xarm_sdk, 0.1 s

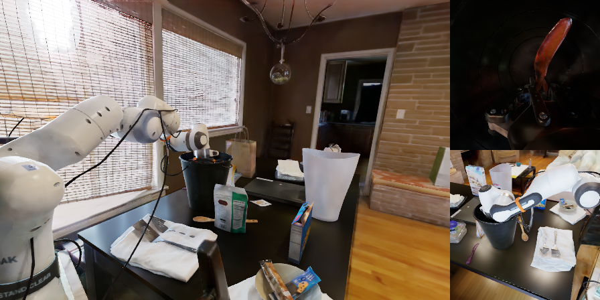R 732 245 88, 4 -16 -99, -60 78 -15, 22. Camera 6 -610 534, 69 69 -20, 71 -70 3
arm.set_servo_cartesian([731.9, 244.7, 88.3, -171.3, -3.7, -142.9])
arm.set_gripper_position(212)

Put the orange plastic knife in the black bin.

arm.set_servo_cartesian([734.7, 246.2, 81.8, -171.8, -3.7, -142.0])
arm.set_gripper_position(0)
